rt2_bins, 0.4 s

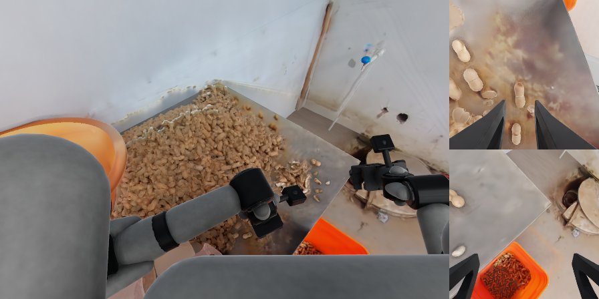R 472 -367 88, 72 -12 -69, 1 -98 18, 89. L 328 -50 50, 10 -29 -95, -94 -34 0, 26. Base. Camera 64 58 616, 69 0 -72, 0 -100 -1

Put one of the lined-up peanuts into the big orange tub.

0 128 128 128 128 128 128 2 132 129 120 128 128 131 177 128 128 128
